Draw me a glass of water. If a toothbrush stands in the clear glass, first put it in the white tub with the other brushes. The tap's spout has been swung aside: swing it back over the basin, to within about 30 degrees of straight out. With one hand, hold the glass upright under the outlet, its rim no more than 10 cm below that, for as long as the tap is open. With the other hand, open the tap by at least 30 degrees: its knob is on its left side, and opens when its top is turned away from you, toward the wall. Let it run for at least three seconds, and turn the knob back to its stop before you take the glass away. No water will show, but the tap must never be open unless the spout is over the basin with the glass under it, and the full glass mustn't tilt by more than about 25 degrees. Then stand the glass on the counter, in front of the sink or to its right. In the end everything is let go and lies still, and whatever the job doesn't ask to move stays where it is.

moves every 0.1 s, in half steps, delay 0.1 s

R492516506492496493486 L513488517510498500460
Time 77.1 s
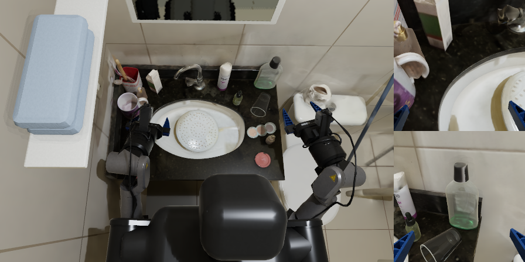C572 R595721346474530592596501527101e589743239 L463752346513559580599498485101e450745238

R483532511485492487486 L527474535518496501460
R485522509500480457492e561480478 L543470543523498500460e500500503
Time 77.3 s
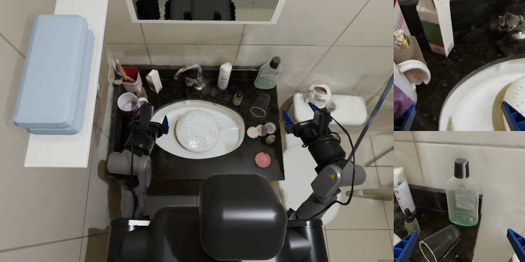C572 R594722346474532591596499527095e590742240 L463750348512556582599499486088e451746238

R492506503518468431500e575474453 L547466547526498498475e488498507
R501512494514472436500 L538472539521500501487
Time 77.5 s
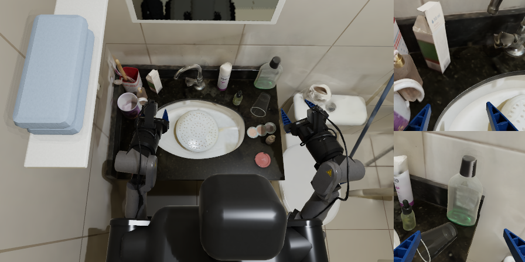C572 R592723348473536589593487533088e594741239 L467747352511549586599499488056e452746238

R500510497515476441500 L539474541517502499500
R499504498520472431500 L542470548520504497500e489496529
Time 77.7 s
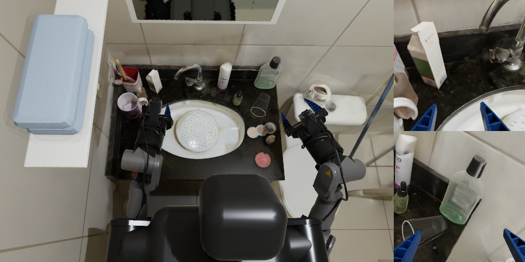C572 R593724347473537589579457542088e601738234 L471743357510541591599501488044e452746239

R498506497517472437500 L539470548519504495500e478494530
R498506497517472437500 L537474548517508499500
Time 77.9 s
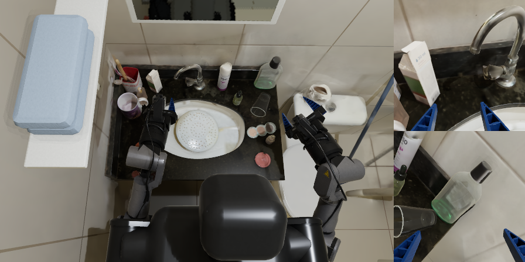C572 R592724347473537589561435545088e605736232 L476740362512534593599500487044e451745242

R499504498520470431500 L542468551519508498500
R500506497518474438500 L538472546516508498500
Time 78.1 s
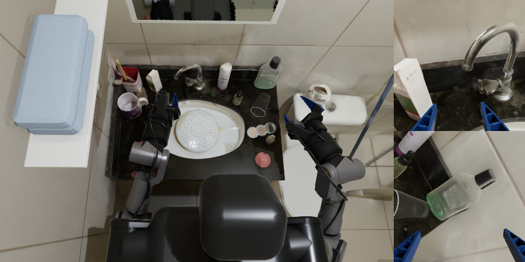C572 R592724347473537589538419545088e608734229 L479737367514527595599500485044e451745245

R500508497521470426500 L522484526509504498500e496496521
R500508497525462408500 L506496508
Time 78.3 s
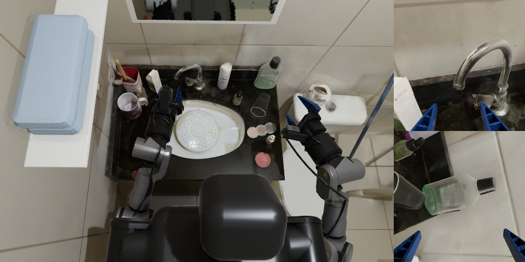C572 R592724347473536589512409541088e612731227 L482735371517523596598500483044e451745248

R500508497527458401500
R500508497527458401500
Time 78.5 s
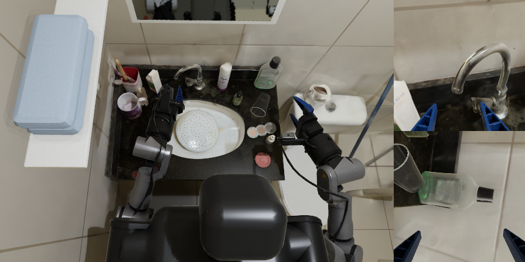C572 R592724347473536589474408530088e616727225 L483734372517522596598500483044e452745248

R494530502502472438500
R488546507478486469500
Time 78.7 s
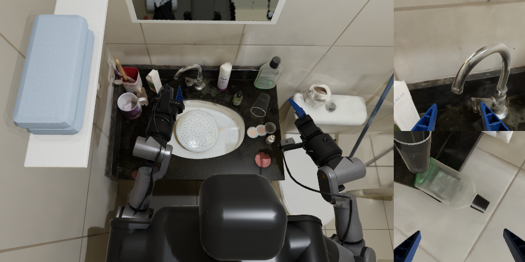C572 R592724347473537589447417518088e621722223 L483734372517522596598500483044e452745248

R480542513472490476500
R475538517472492476500
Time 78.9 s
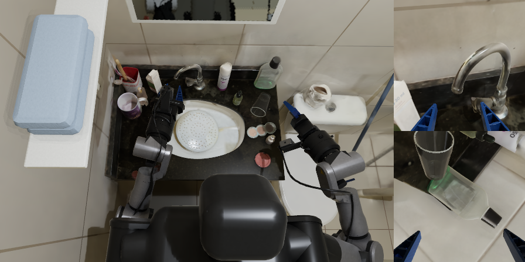C572 R591731348474550583435428522088e625718229 L483735372517522596598500483044e451744248

R470538520472494476500
R465536524472496476500
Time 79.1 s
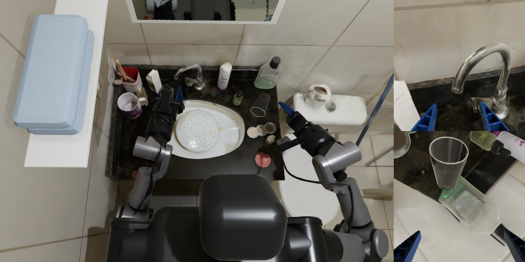C572 R589734349476558578430434527088e627716235 L483735372517522596598500483044e451744248

R462536526472496476500
R458534527473496478500
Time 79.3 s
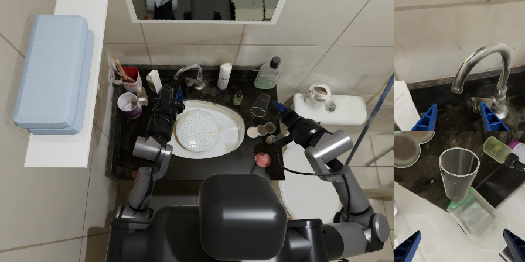C572 R585740351481570569423446535088e628712247 L483735372517522596598500483044e451744248

R472516519485498487500e500460568
R473512518489498489500e498456560
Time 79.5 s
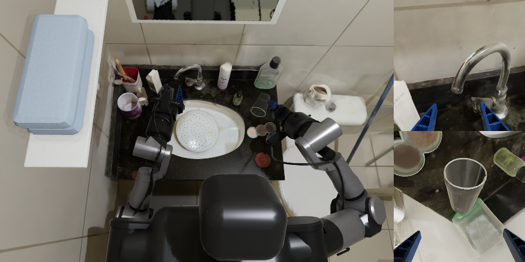C572 R582743353486577562420454538088e627710257 L483735372517522596598500483044e451744248

R483522513482498483500
R477520515483498485500
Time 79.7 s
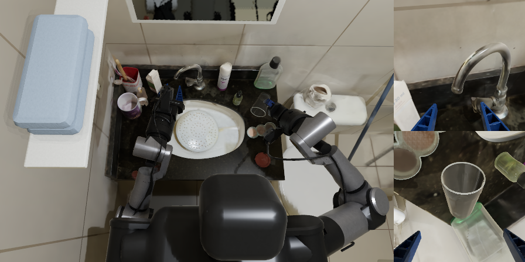C572 R580745354490581558418460540088e626706263 L483735372517522596598500483044e451744248

R480510513491498492500e489472544
R485510509492498493500e494464535
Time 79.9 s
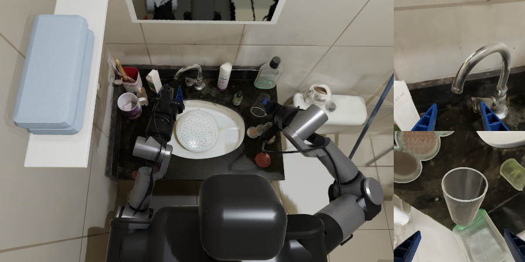C572 R578747355493584554416466542088e624705268 L483735372517522596598500483044e451744248

R495512509490500490500
R490510507491500492500
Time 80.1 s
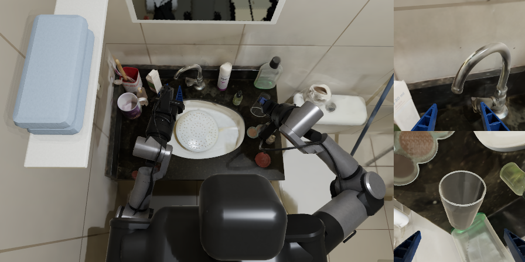C572 R577748356494585552415468542088e623702271 L483735372517522596598500483044e451744248

R489508506494500495500e491474527
R492508506494500495500e495466526
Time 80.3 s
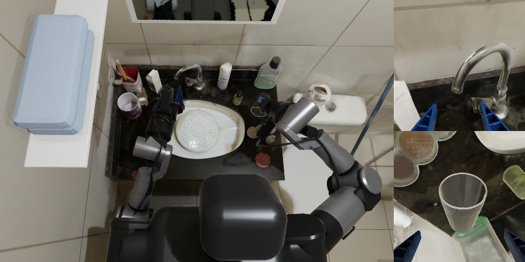C572 R575749357497587548414473544088e621700275 L483735372517522596598500483044e451744248

R498506507492500493500
R494508505494500495500
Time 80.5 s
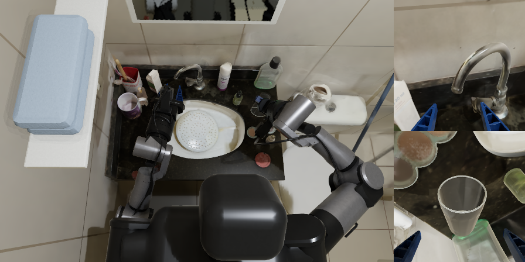C572 R575750357499589546414476544088e621697277 L483735372517522596598500483044e451744248

R492508503495500496500
R494504502e500474513
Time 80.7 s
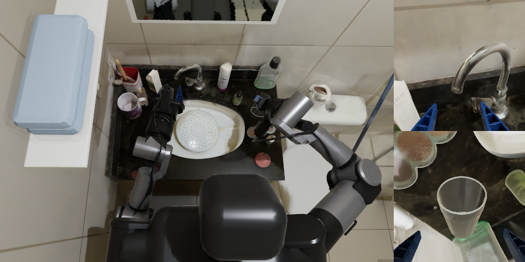C572 R574751358500590544414478545088e619697279 L483735372517522596598500483044e451744248

Re505474506
R507498502
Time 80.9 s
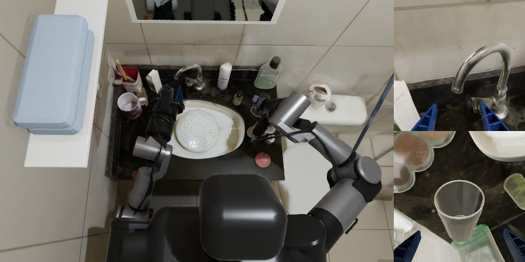C572 R573752358500590543414478545088e619696280 L483735372517522596598500483044e451744248

hold
hold
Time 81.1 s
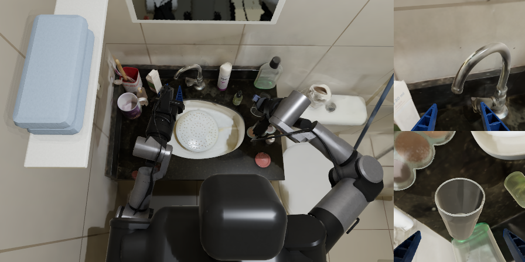C572 R574751358500590544413479545088e619694280 L483735372517522596598500483044e451744248

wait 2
L509506528
L515512556
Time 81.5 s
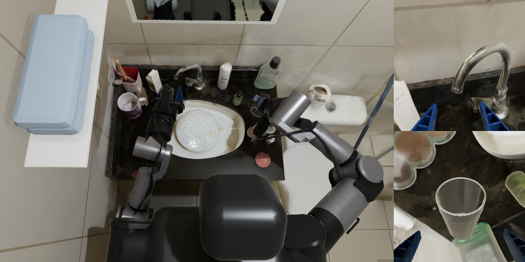C572 R574751358501590544413479545088e619694280 L483735373517522596598501482044e452744249

L511508544e496488541
Re506468505 L510508543499502498500e490486540
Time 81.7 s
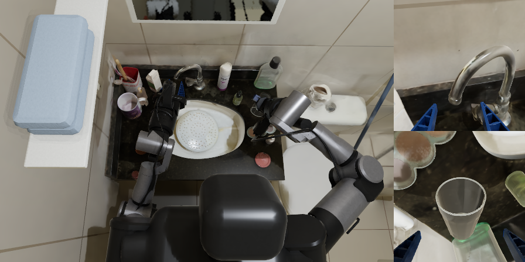C572 R574751358501590544413479545088e619693280 L485736378517522596598501482044e454744253

Re506460505 L517514555e493482550
R506520518 L533508517501506502500
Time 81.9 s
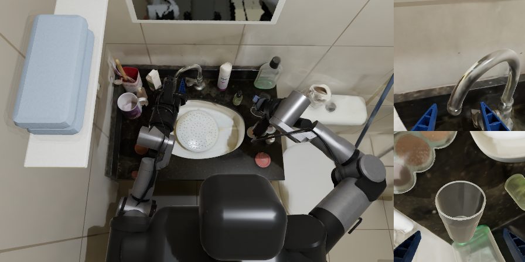C572 R574752358500590543413479545088e620692281 L485738383518522596598500482044e454743257

R499550528 L550502469500510500500
R501544514 L536502468499508498500
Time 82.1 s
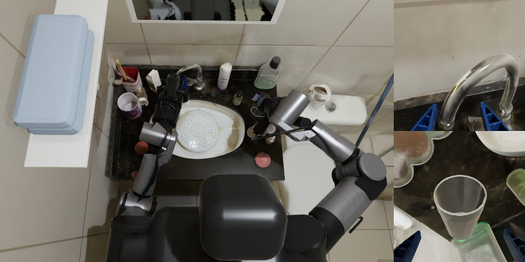C572 R574754361501590544413479545088e619691281 L488738384519522596598501480044e454742258

R501540512 L545504463499510498500
R500544523500502500500e485500514 L562504450499516498500
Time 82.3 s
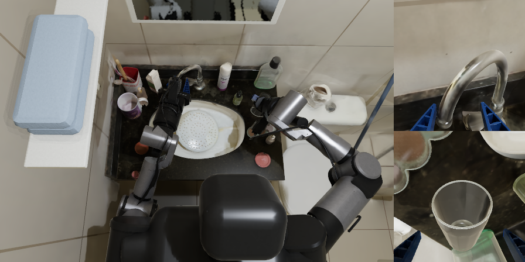C572 R575758361501590543413479545088e618693282 L489738382520522595598501479045e454743257

R500538513e490494513 L557502459500514497500
R501530514 L550502469499512498500
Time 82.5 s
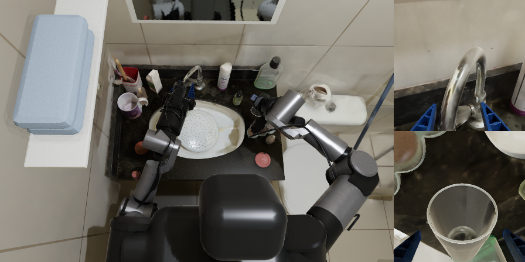C572 R575763364501590543413479546088e616695283 L496738376526522594596501473044e454743254

R501536522 L554502469499512498500
R500530513 L546502475499510498500
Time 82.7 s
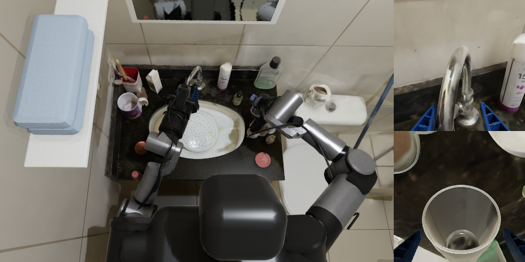C572 R575766366501590544414479546088e615695284 L501738374529522593595501470044e454744253

R500512503 L542502483500508500500e497498502
L546502487500510500500e496498508
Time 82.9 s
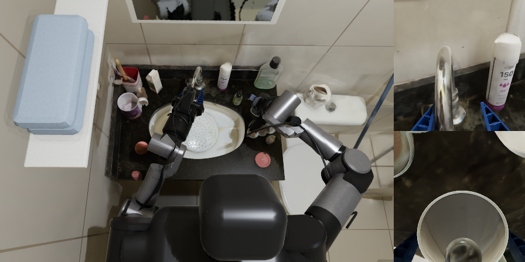C572 R575768366502590543414480546088e614697284 L505738371533522592594500467044e455744252

L550500487500512500500
L528500494
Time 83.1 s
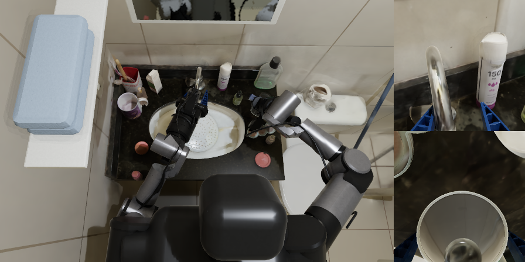C572 R574768366502590543414480546088e614696284 L510738370536522591593500463044e455744253

L523500497500504500500
L526500501500506500500
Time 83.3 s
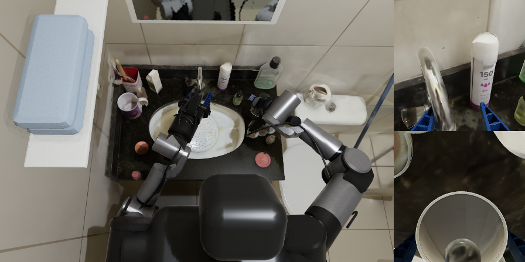C572 R574768367501590543414479546088e614696285 L512738370537522590592500462044e455744254

L528498501500506500500
L523498500
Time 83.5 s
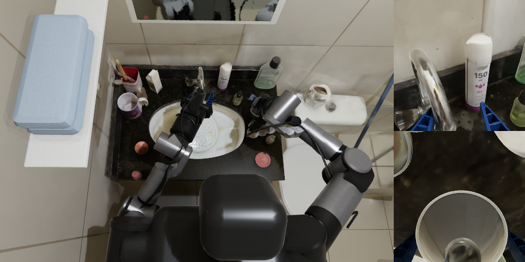C572 R575768367501590543414479546088e614696285 L515738370539522589592500460044e456743254

L519498498500504500500e494496512
L517500499e490494513
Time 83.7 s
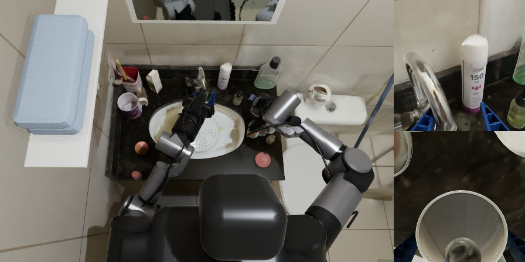C572 R575768367501590543414479546088e614696285 L517738370540522589591500459044e456743255

L513500500
L514500499500504500500
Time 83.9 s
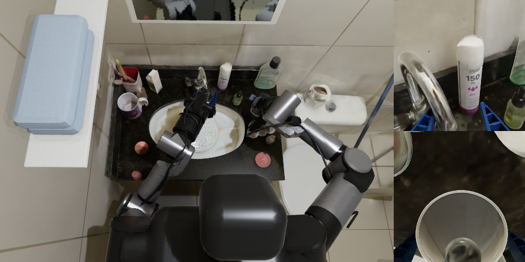C572 R575768367501590543414479546088e614696285 L518738370541522589591501458044e455743257

L516500501
L510500500
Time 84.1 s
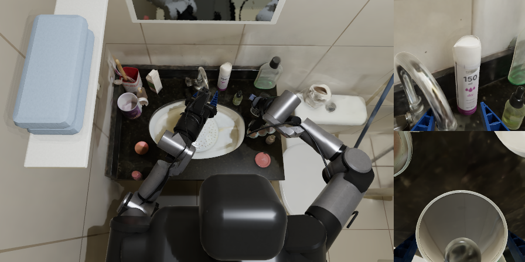C572 R575768367501590543414479546088e614696285 L519738370542522588590500457044e455743257

L506498498
L504498499
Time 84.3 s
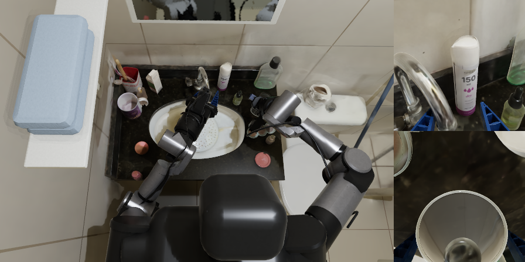C572 R575768367501590543414479546088e614696285 L520738370542522588590500457044e455742258

L504498499
L504498499
L503498498
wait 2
R500500500500500500460 L492520493
R500500500500500500460 L482542486
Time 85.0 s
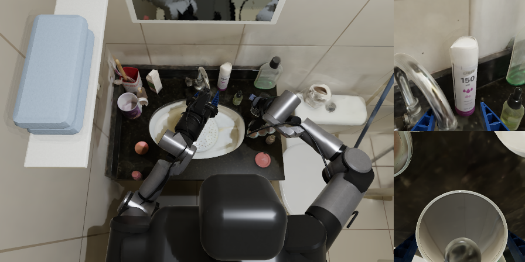C572 R575768367501590543414479546081e614696285 L520738370542522588590500456044e455743257

R500500500500500500460 L462554499494496502460
R500500500500500500460 L451548518491492505460
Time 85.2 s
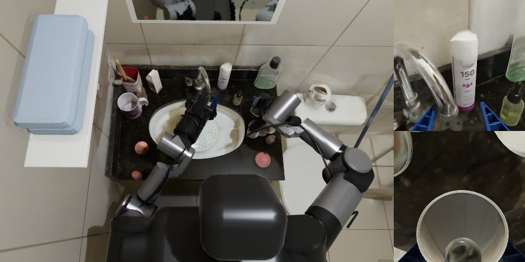C572 R575768367501590543414479546060e614696285 L519742369543522588590500456037e454743255

R500500500500500500460 L443530534492488503470
R500500500500500500460 L440524541491488505490
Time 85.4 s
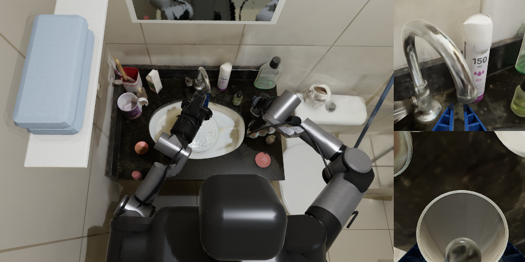C572 R575768367501590543414479546060e614696285 L514746371540525588591500459005e452743255

L462514526494492502500
R500498500 L467510526496494501500
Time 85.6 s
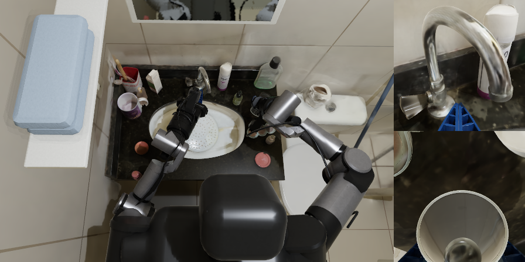C572 R575768367501590543414479546060e614696285 L510748374537528589592500462000e451742257

R500494500 L465514527494492502500
R500492500 L458512530494490505500
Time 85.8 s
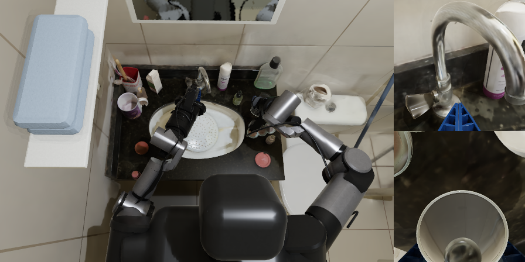C572 R575768367501590543414479546060e614695285 L508749375536529589593499463000e451742258

R500494500 L475508517497494502500
R498488501 L478506514498496501500
